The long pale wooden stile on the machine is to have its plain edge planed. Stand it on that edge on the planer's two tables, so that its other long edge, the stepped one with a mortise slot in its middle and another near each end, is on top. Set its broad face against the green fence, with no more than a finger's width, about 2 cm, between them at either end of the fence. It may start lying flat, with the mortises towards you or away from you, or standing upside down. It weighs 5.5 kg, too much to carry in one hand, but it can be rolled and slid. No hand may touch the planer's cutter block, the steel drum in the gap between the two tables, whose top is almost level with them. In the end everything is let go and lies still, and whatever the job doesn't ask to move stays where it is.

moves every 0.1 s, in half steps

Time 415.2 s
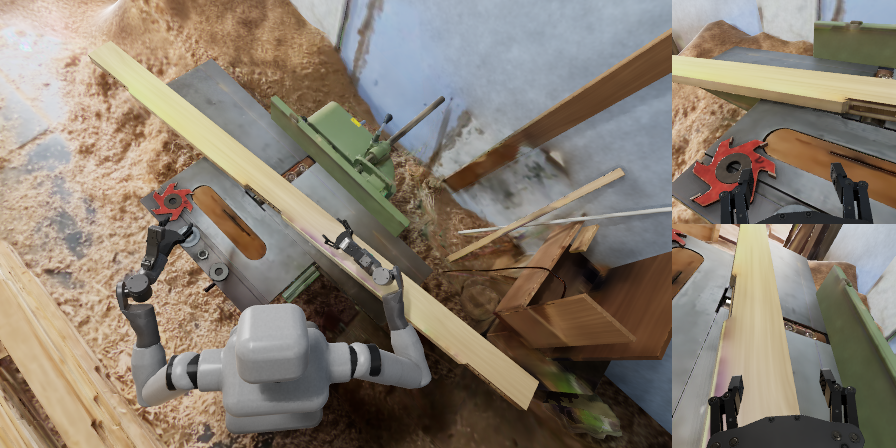C566 R538790366434524571557455568072e611790246 L411790365522526594597501477073e408810233

R445544451496476496500e551428505
R462538459494484499500e537444507
R479526474494490499500e520466504
R491512487e508486503
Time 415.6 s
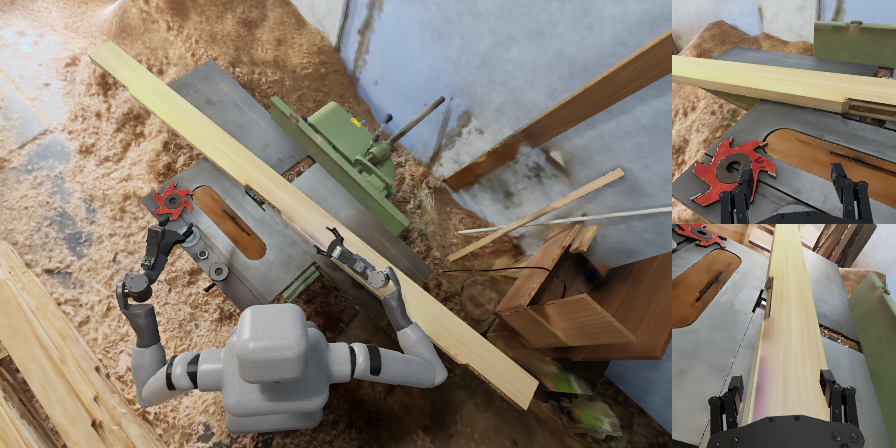C566 R531795360427526563549456575072e618780247 L411790365522526594597501477073e408810233

R498504496
hold
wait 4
R475490514507502493500
R452478529513506487500
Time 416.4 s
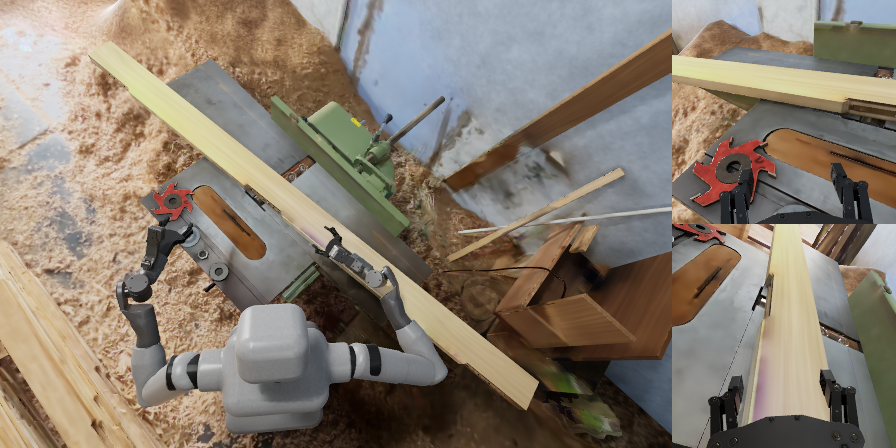C566 R529796361429528565549453573072e618781250 L411790365522526594597501477073e408810233

R439462532517504486500
R437460534519504486500
R435464536519504486500
R433466532519504486500
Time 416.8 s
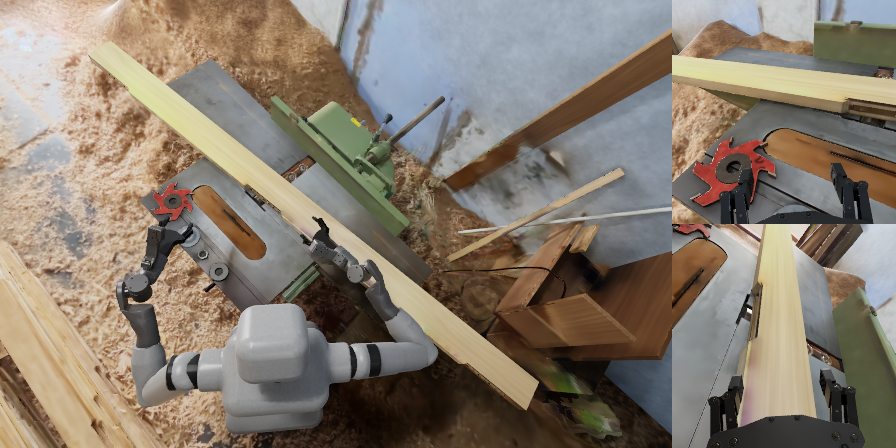C566 R519792368435528570546441567072e615786261 L411790365522526594597501477073e408810233

R433470534519504486500
R431474535519504486500
R435478536519504486500
R433486534519504486500
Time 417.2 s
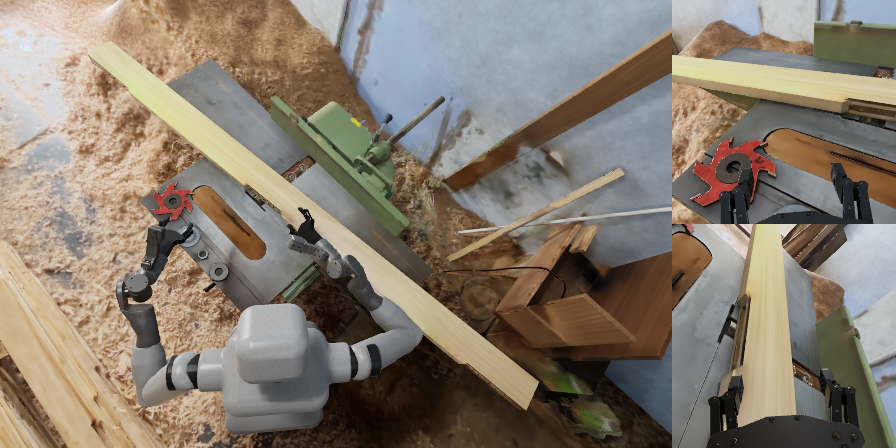C566 R505788376442526577540427555072e605793276 L411790365522526594597501477073e408810233

R433492536519506484500
R437496532517506484500
R439502534517506484500
R437512536519506484500
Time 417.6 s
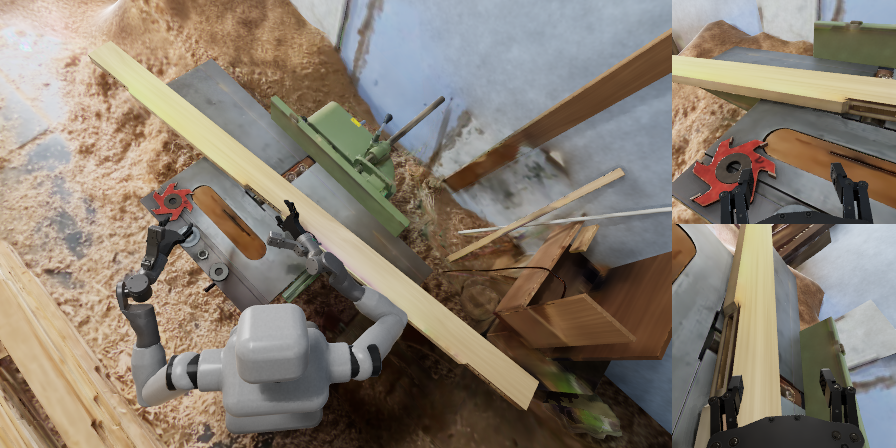C566 R495788382448523582535418545072e595796287 L411790365522526594597501477073e408810233

R444514529517504486500
R452528527515506485500
R458540528516506482500
R458544524515504485500
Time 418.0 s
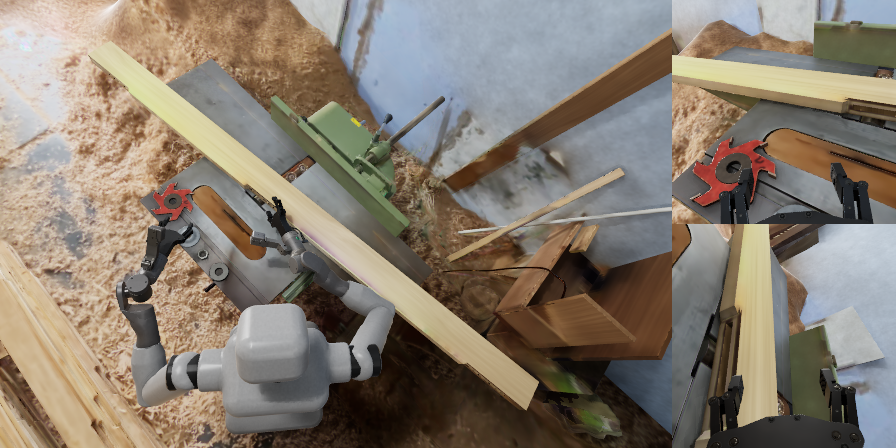C566 R484796388454518587525409532072e585798294 L411790365522526594597501477073e408810233

R475526514507504491500
R487522507506502495500
R495524509508502495500
R497534506505502493500
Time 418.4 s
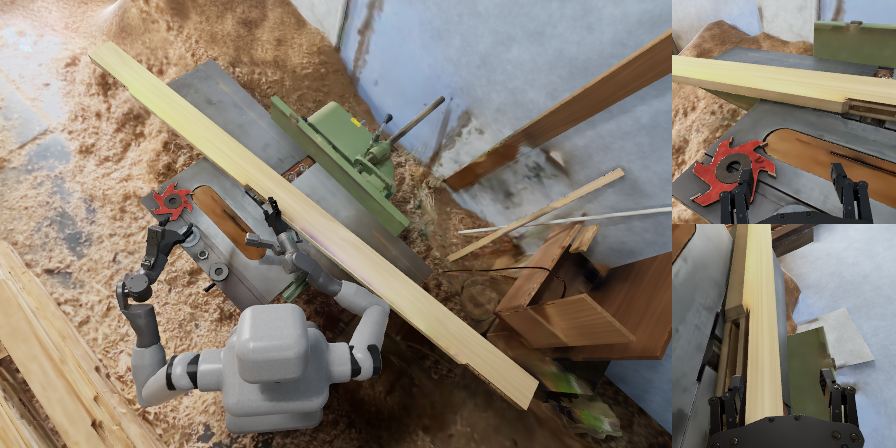C566 R482801390457516589521406527072e581799294 L411790365522526594597501477073e408810233

R494528505504502496500
R494520503504502498500
R496516500
R496514500502500498500
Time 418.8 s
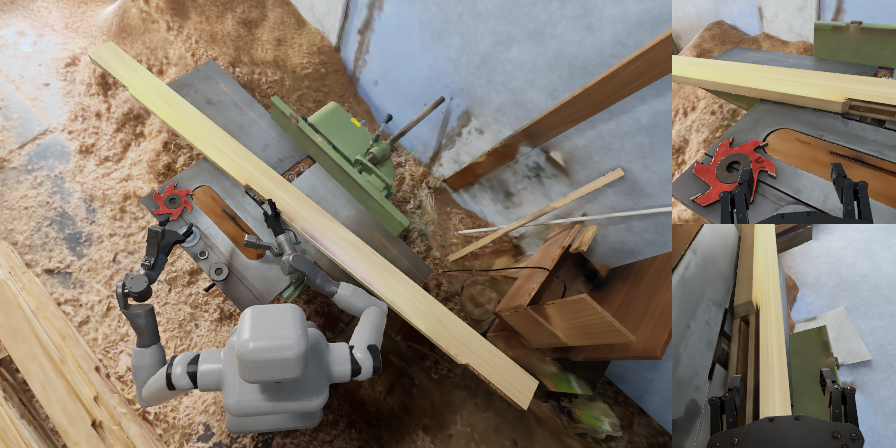C566 R481805391458515590520405525072e580800294 L411790365522526594597501477073e408810233

R498512502504500496500
R496512502
R496512502502502498500
R496508502
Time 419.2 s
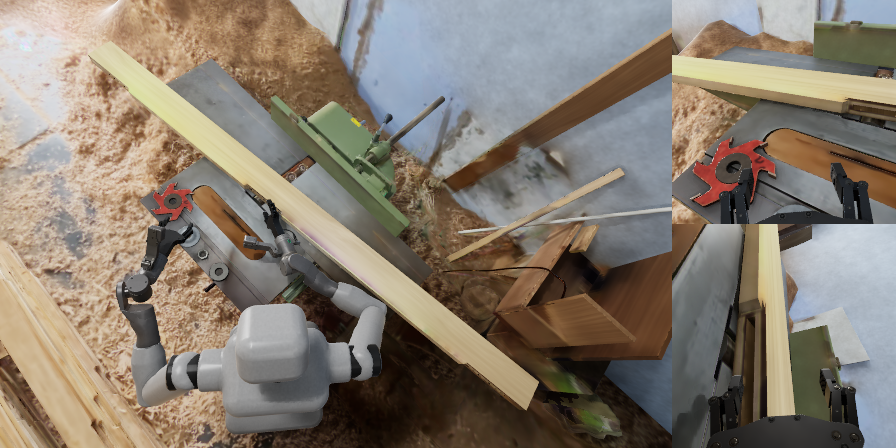C566 R480808392459515590518405524072e579801294 L411790365522526594597501477073e408810233

R498502500
hold
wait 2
R500500504502500500500
R499502510504500500500
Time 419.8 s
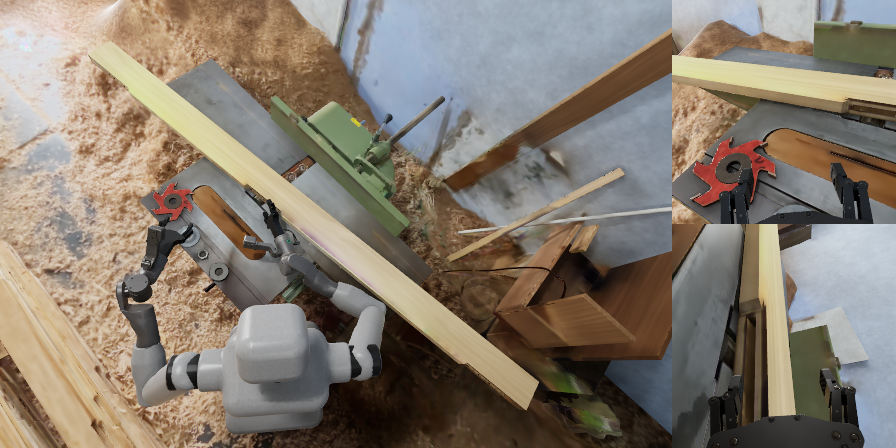C566 R480808392459514590518404523072e578801294 L411790365522526594597501477073e408810233

R499504514
R499504514502500498500
R499502516504500498500
R499500516504500498500
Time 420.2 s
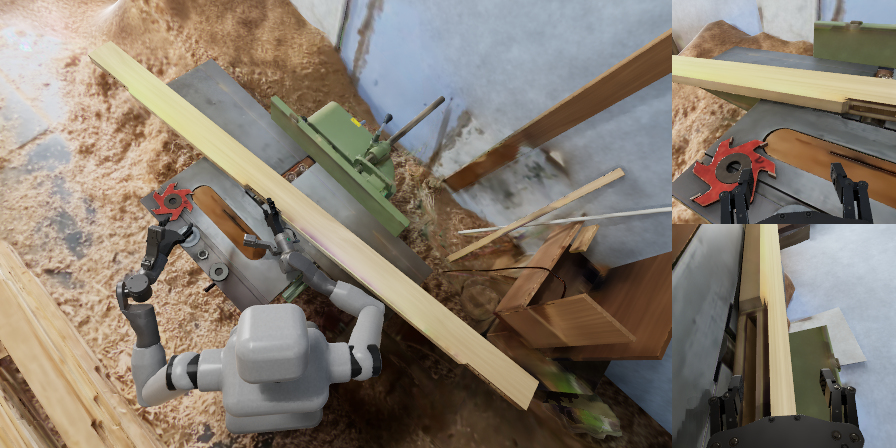C566 R480810394459513590517404522072e578801294 L411790365522526594597501477073e408810233

R499500516504502498500
R499498516
R499500514504500498500
R499502516
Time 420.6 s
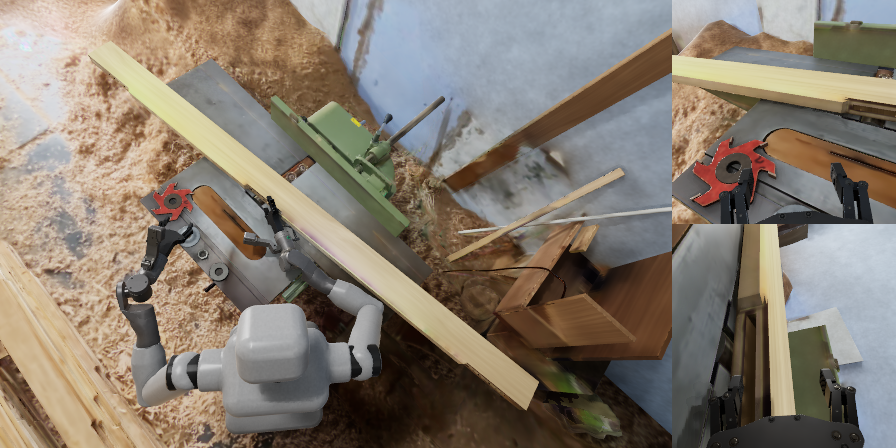C566 R480811397460512591515403520072e576801295 L411790365522526594597501477073e408810233

R499500516504500498500
R497500514
R501500514502502498500
R505500514
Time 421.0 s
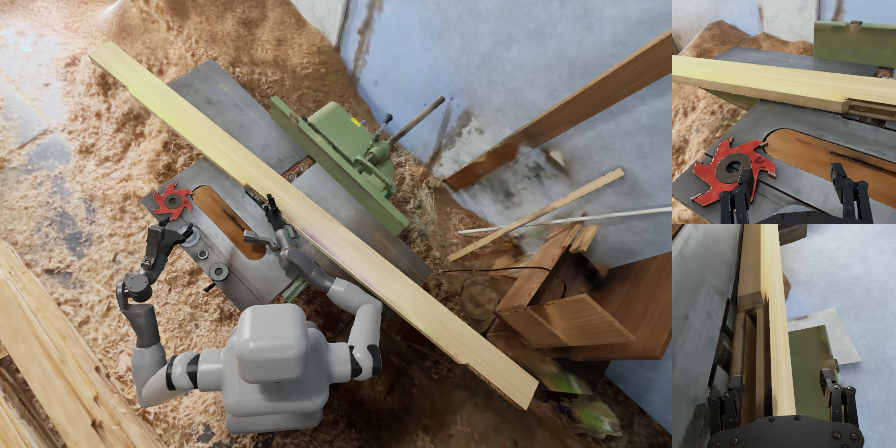C566 R480812399461512591514403519072e575801296 L411790365522526594597501477073e408810233

R507500511502504498500
R507500511
R507498513500504500500
R507496511
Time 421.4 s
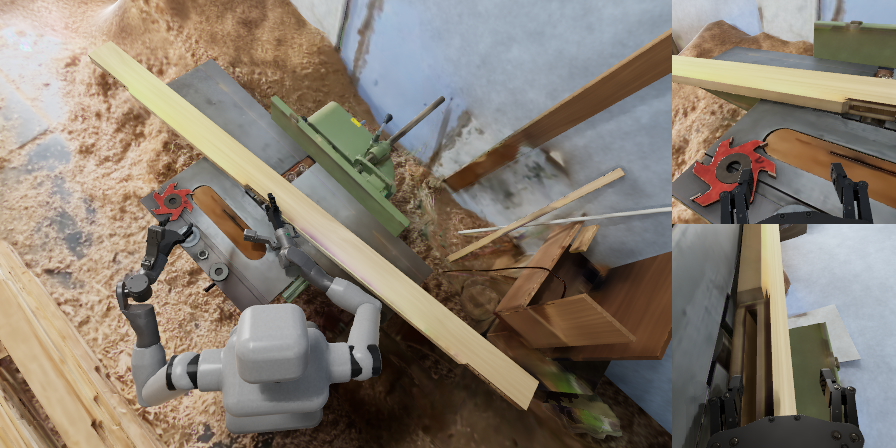C566 R481812401462512592514403518072e574801296 L411790365522526594597501477073e408810233

R509496513500506500500
R514498517500506500500
R518498520500508498500
R500500500500500500500
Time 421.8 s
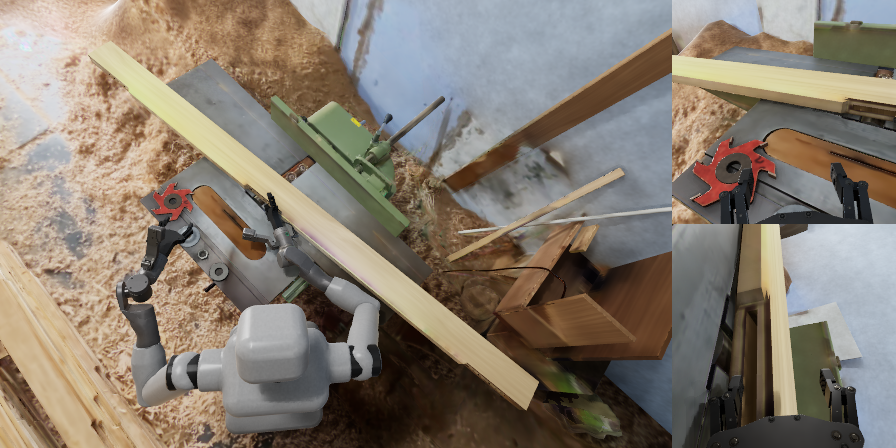C566 R480812401463512592514403519072e573801297 L411790365522526594597501477073e408810233

R500500500
hold
hold
hold
R506500495
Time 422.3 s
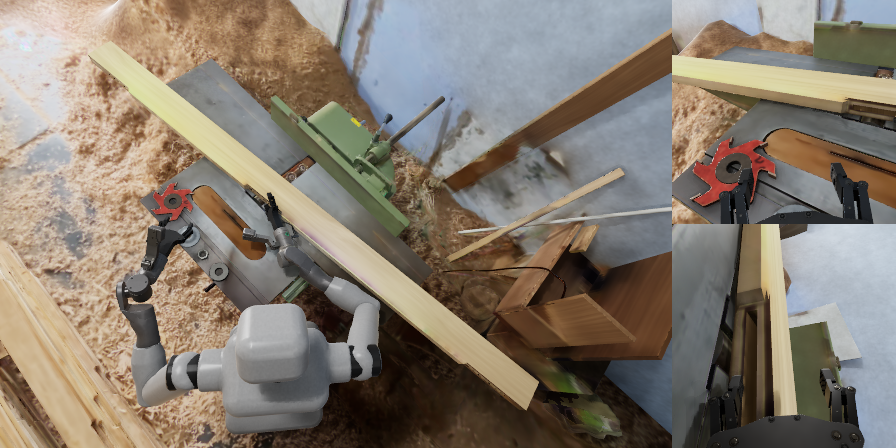C566 R480812401463512592514403519072e573801297 L411790365522526594597501477073e408810233

R509500489
R509500487
R507498485502502500500
R503498490
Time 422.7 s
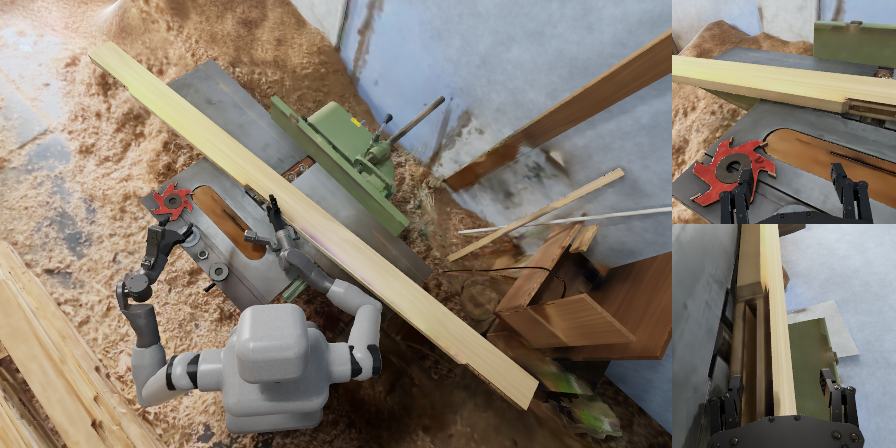C566 R483812400464512593514403518072e575801295 L411790365522526594597501477073e408810233

R497494494
R498486498
R498486500
R498490500
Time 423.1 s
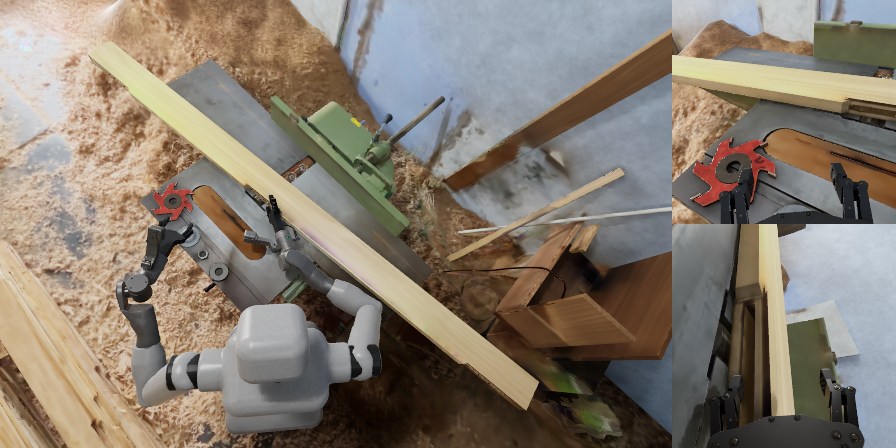C566 R482811399464512593514403518072e575801295 L411790365522526594597501477073e408810233

R498494500
R498496500
R498496500
R498496500
R498496500
hold
R502498504
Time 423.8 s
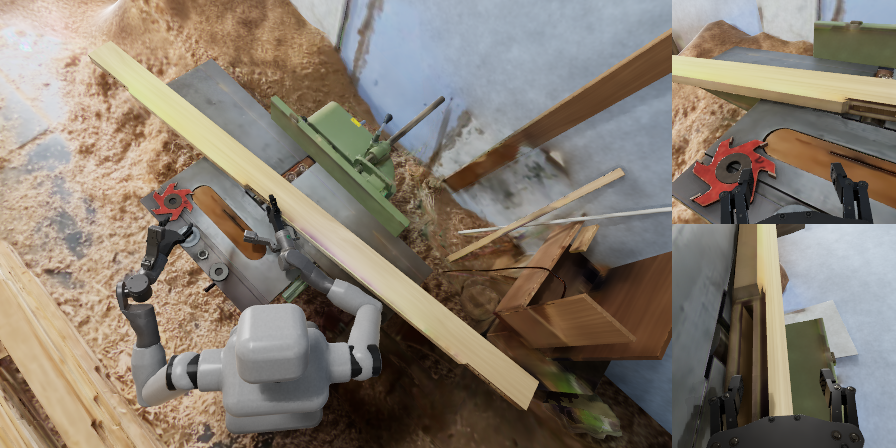C566 R482811399464512593514403518072e575801295 L411790365522526594597501477073e408810233

R507498509
R509500509
R511502513498502498500
R509504513498504498500
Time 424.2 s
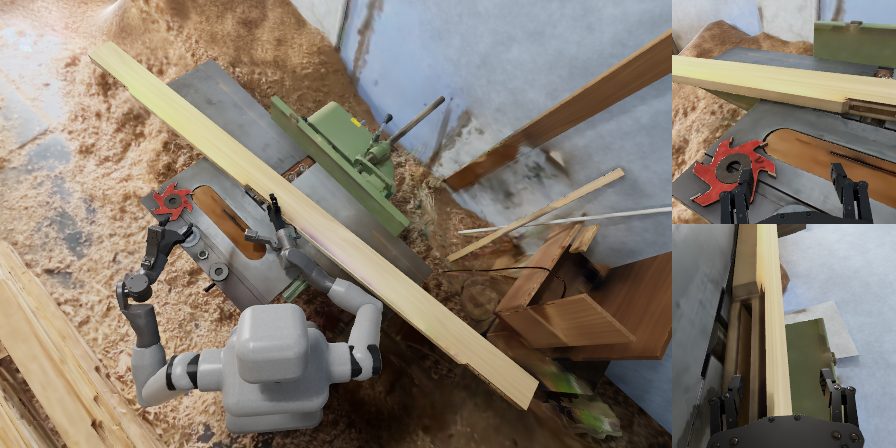C566 R483811400464512592514403518072e576801296 L411790365522526594597501477073e408810233

R511502515500506500500
R515504515500508500500
R509504509498506498500
R509504509498506498500
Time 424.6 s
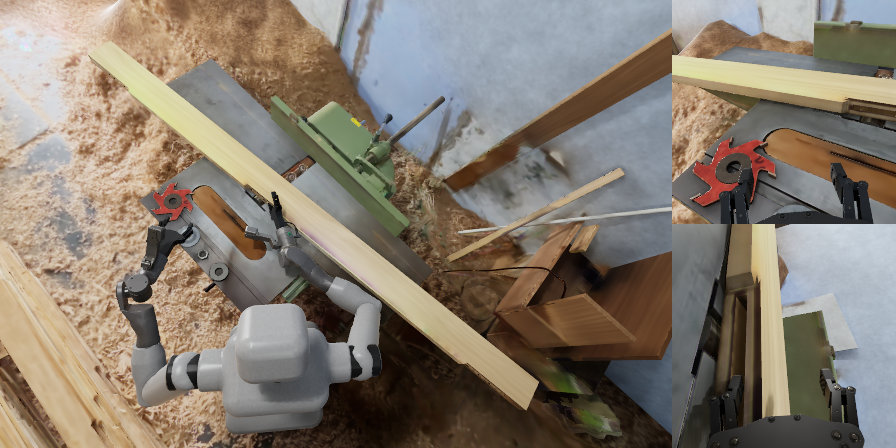C566 R485811402468513594514403518072e574801297 L411790365522526594597501477073e408810233

R509504513498508498500
R507504509498506498500
R505504506
R506504503
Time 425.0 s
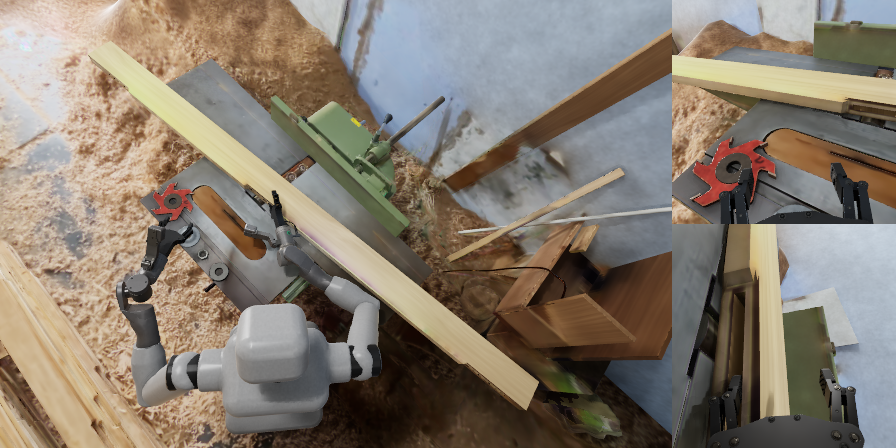C566 R485811403470513594514403518072e573800297 L411790365522526594597501477073e408810233

R506504503
R506504503
R506504503
R506504503
R506504503
R500500500
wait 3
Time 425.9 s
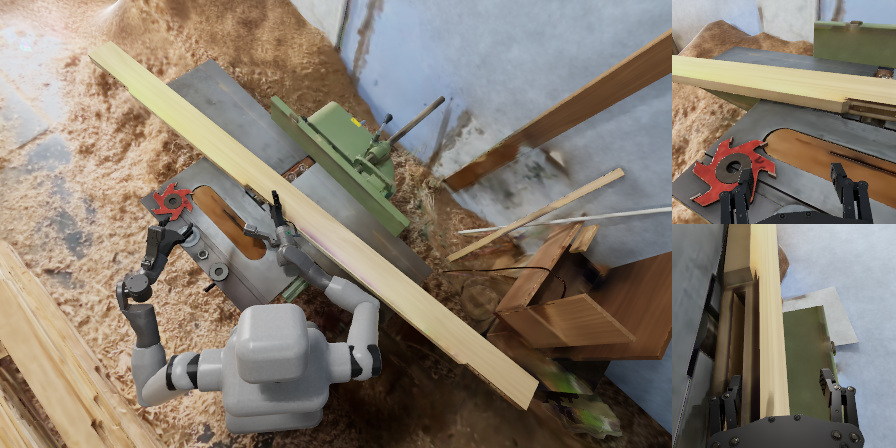C566 R485811403471514595514403518072e573800297 L411790365522526594597501477073e408810233

R502488504502498504500
R501474512503498508500
R501464514503500508500
R503452514507502507500
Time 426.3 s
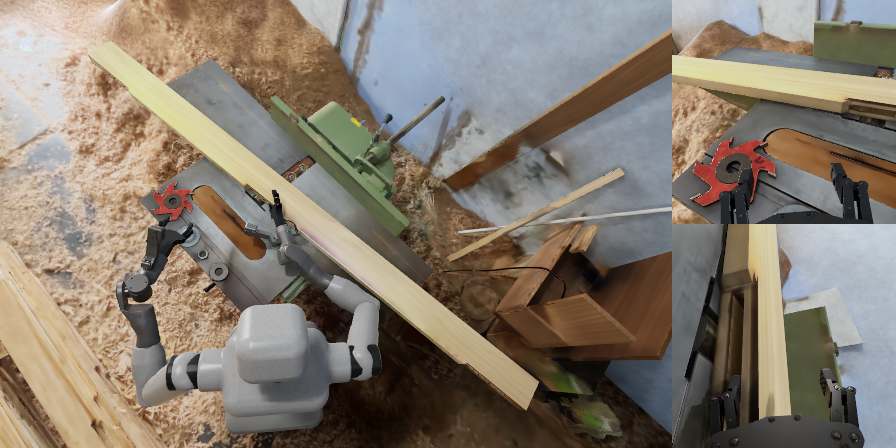C566 R485811404469515594516403520073e573800297 L411790365522526594597501477073e408810233

R503446514509502507500
R503442514509500507500
R505440514507500509500
R504438518507502509500
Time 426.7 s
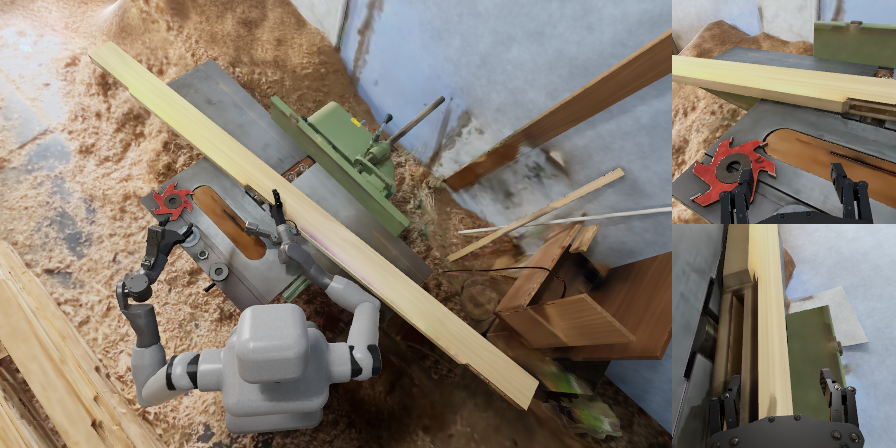C566 R485810404469516594517404523073e573800297 L411790365522526594597501477073e408810233

R502436520505502512500
R504434522501502512500
R506432522499500514500
R508432519499500514500
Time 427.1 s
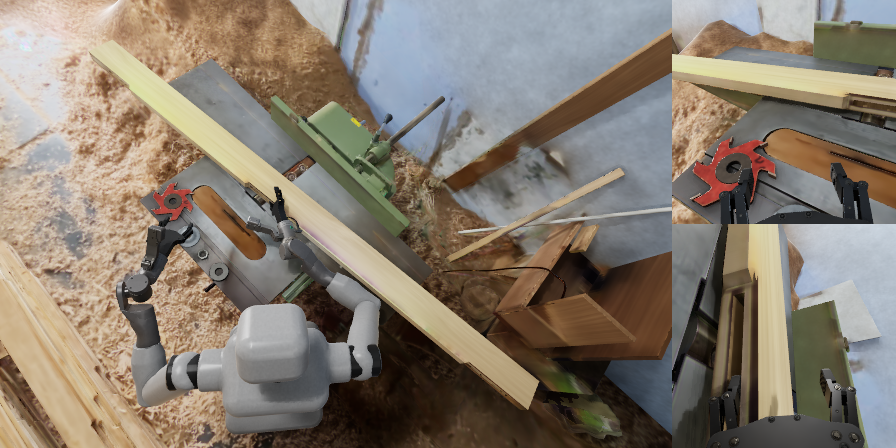C566 R486809406469522592522407529073e573799299 L411790365522526594597501477073e408810233

R508434517499500514500
R504436520499500514500
R502438522499500514500
R500438524499500514500
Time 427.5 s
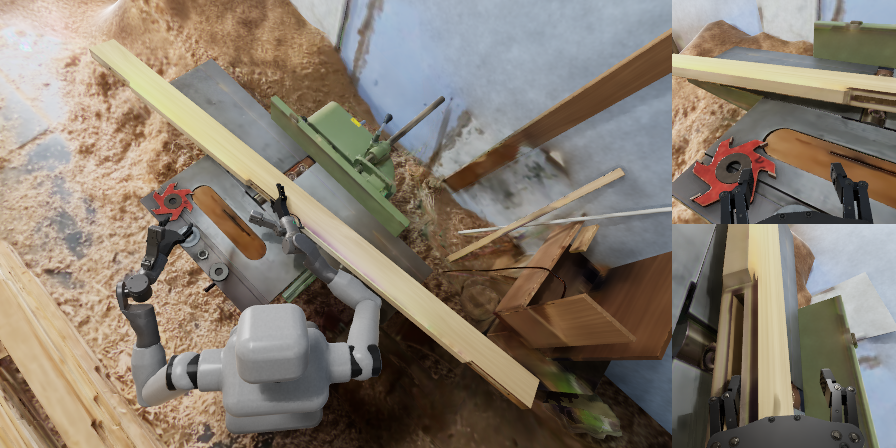C566 R487807408467526591528411536073e574798300 L411790365522526594597501477073e408810233

R502438524497500514500
R506440522497500514500
R508442519497500514500
R510444519495500514500
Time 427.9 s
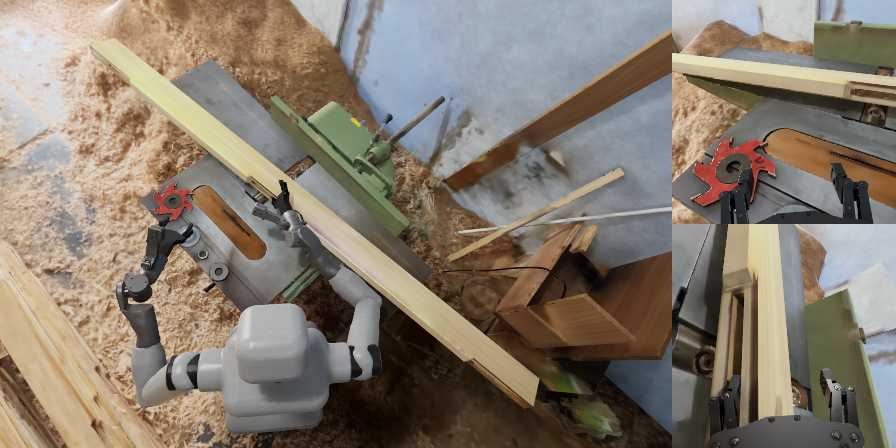C566 R489804410465533588534417544073e573797302 L411790365522526594597501477073e408810233

R506444522495500514500
R504446526495500514500
R506450526495500514500
R510452521493500515500
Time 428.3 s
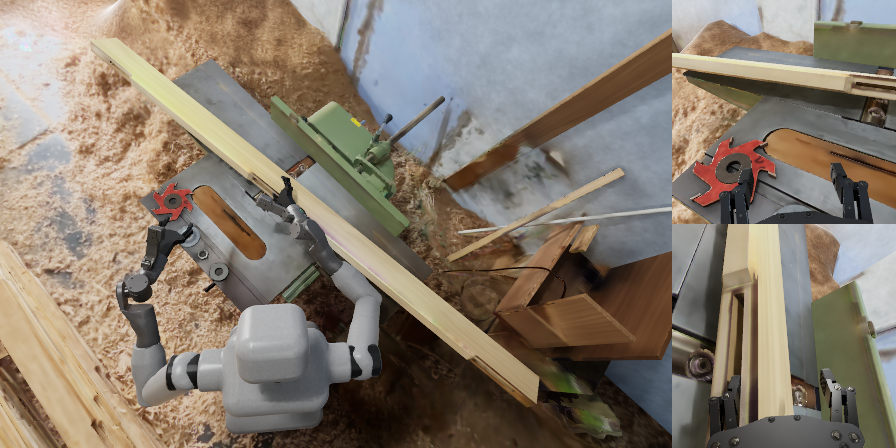C566 R491802413463538585540425552073e573795304 L411790365522526594597501477073e408810233

R512454519493500515500
R508458523491500515500
R506460526489502515500
R508464525489502515500
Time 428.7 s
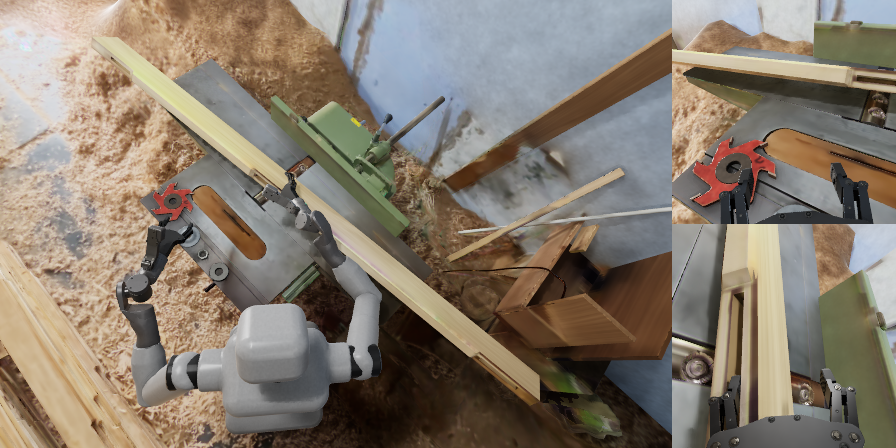C566 R493800416460544580546434559073e572792306 L411790365522526594597501477073e408810233

R512468521489500515500
R514472519489500515500
R512476521489500515500
R510482523487500513500
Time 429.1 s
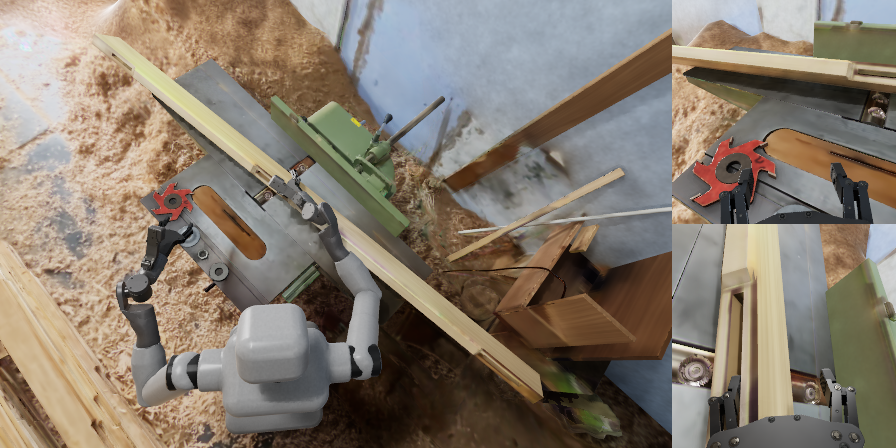C566 R495799419456549575552445566073e572790308 L411790365522526594597501477073e408810233

R506486524487500513500
R508490521487500513500
R511492515485500513500
R513494513485500513500
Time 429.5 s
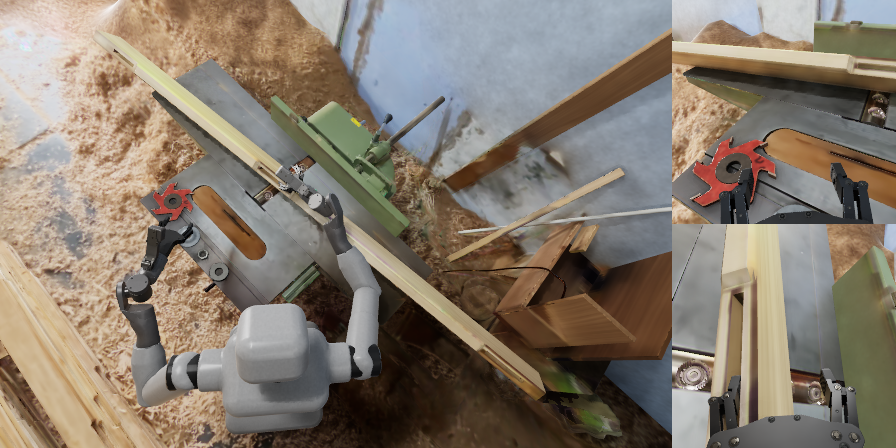C566 R497798423452553570556456571073e570787311 L411790365522526594597501477073e408810233

R509496513483500514500
R505498516483500514500
R501500516481498516500
R501504514481498516500
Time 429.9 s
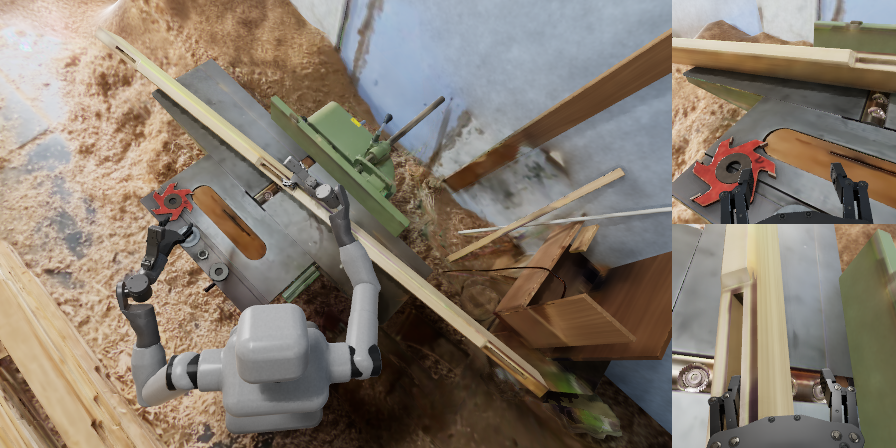C566 R500798426447556564559470575073e569782314 L411790365522526594597501477073e408810233

R503504512481498516500
R501506508481498516500
R503508508479498516500
R501510512477496516500
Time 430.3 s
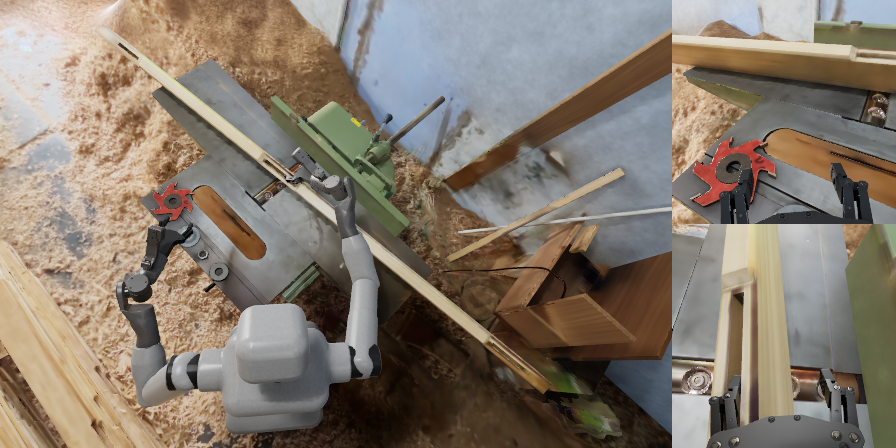C566 R503798430441558557561486578072e567777318 L411790365522526594597501477073e408810233

R497510516481496514500
R496510518487498509500
R499510514493498507500
R505508512494498505500
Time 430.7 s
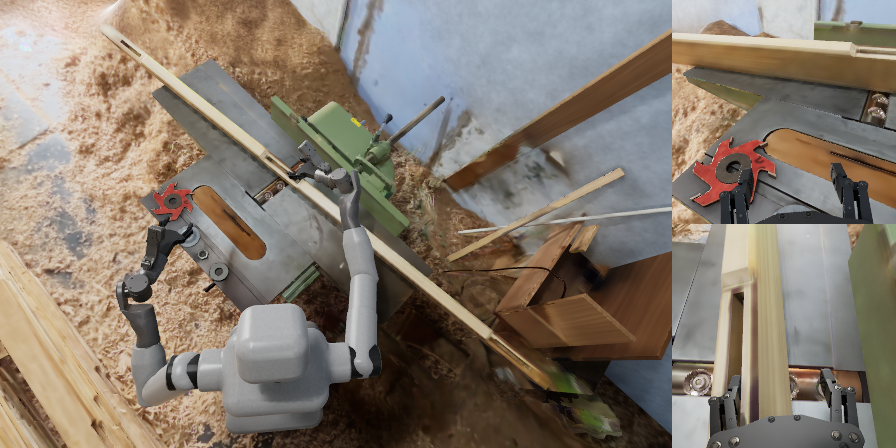C566 R504798432438559552561495579073e564770321 L411790365522526594597501477073e408810233

R506516520493496507500e476458518
R514512519492500505500
R511510509
R509510509496500500500
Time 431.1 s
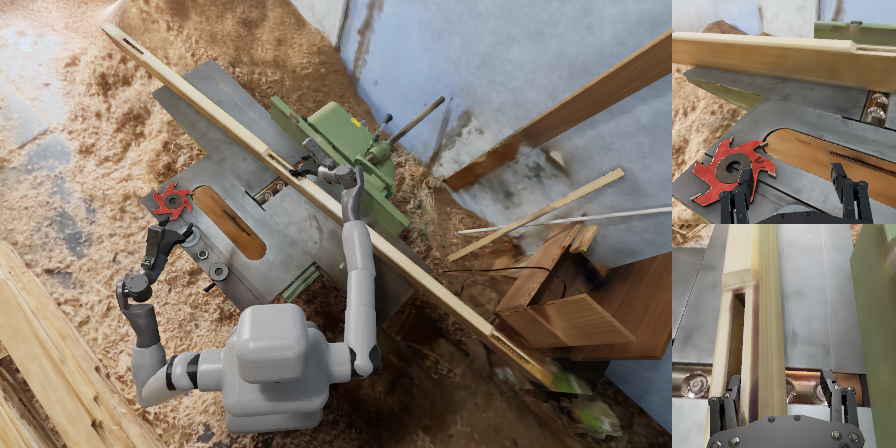C566 R506799435435558549560500580073e561764324 L411790365522526594597501477073e408810233

R507512513
R503512514496500500500
R501512506
R498512498498502500500
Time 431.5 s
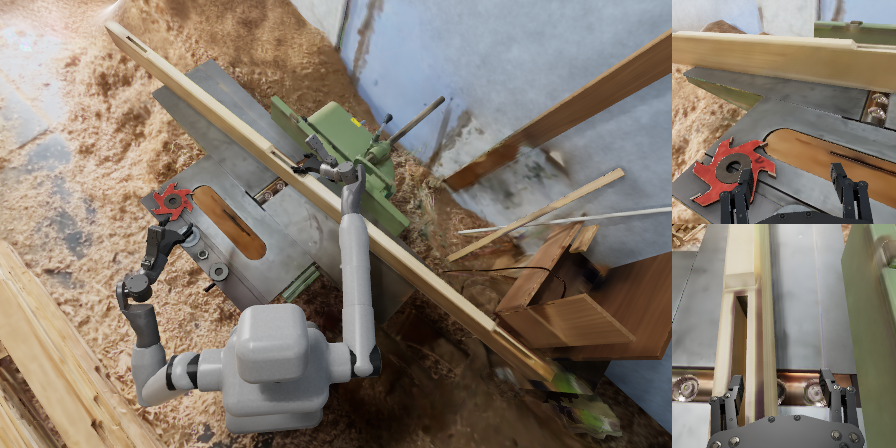C566 R508799439435558550562501579071e554753326 L411790365522526594597501477073e408810233

R496514496
R493514495
R487514493
R483514494
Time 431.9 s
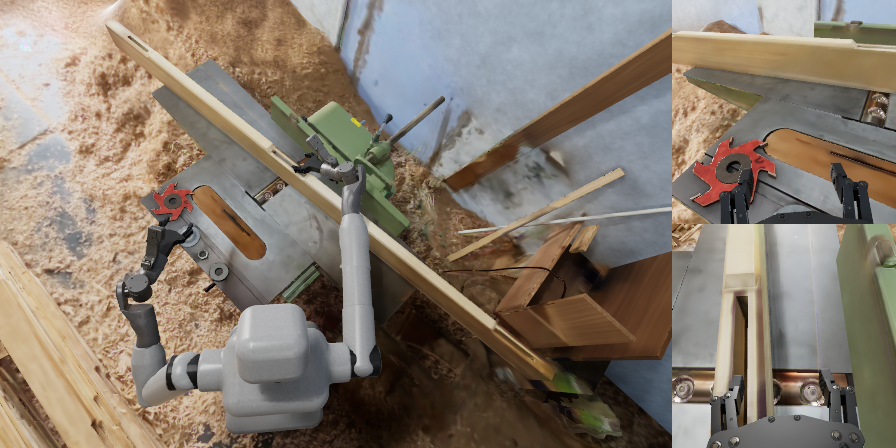C566 R509799439436558551563501578071e554753326 L411790365522526594597501477073e408810233

R500500500500500500500
hold
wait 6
R498472500
R498442500
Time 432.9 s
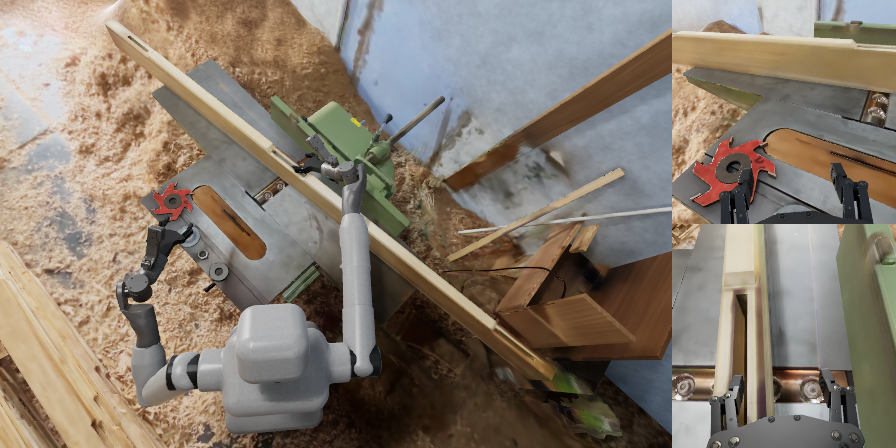C566 R510797439436559550563502578071e554751326 L411790365522526594597501477073e408810233

R494436499507490489500
R491448495514478479500e494470501
R497468492516476474500e490470501
R501472490514476475500
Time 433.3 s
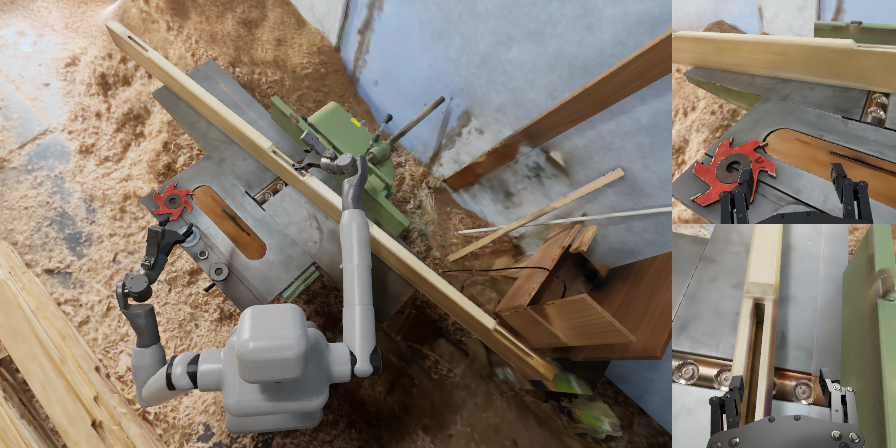C566 R508790437438564546550487586072e553746326 L411790365522526594597501477073e408810233

R501476486514476473500
R501476486514474473500
R499478484516474472500
R500480482516476472500
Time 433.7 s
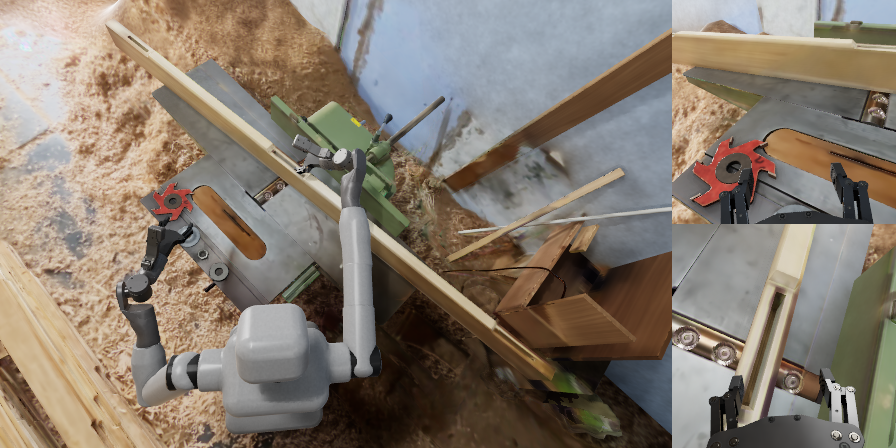C566 R509787433443571541532473591072e553744326 L411790365522526594597501477073e408810233

R502486480516476474500e548530500
R504496476514474475500
R502498474514474473500
R502494474516474472500
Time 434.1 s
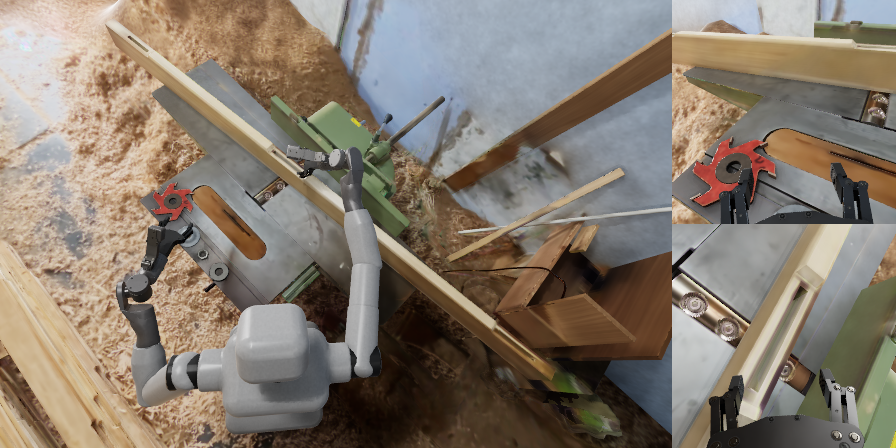C566 R509785427452578539506459591072e561748326 L411790365522526594597501477073e408810233

R503500472516474472500
R503502472514474473500
R501506472514474475500
R501506472514474475500
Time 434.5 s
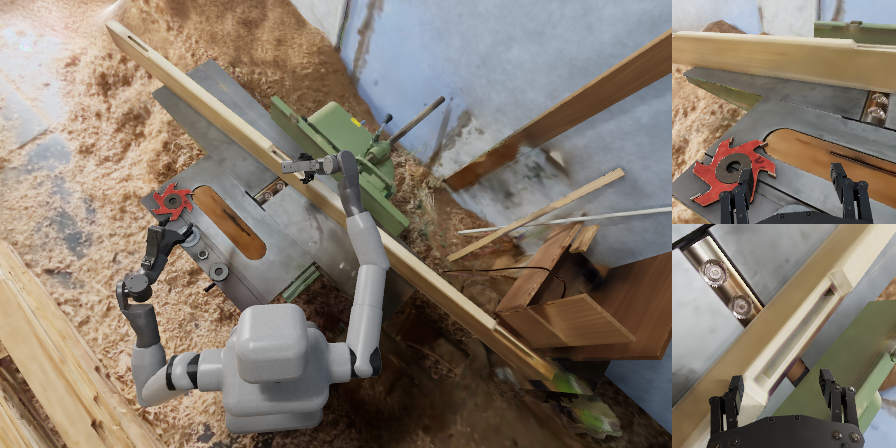C566 R510787421461583538481452585072e568750325 L411790365522526594597501477073e408810233

R505512469514474473500e539490492
R503514468514474473500e541484492
R509516469515474470500
R505518469516474472500
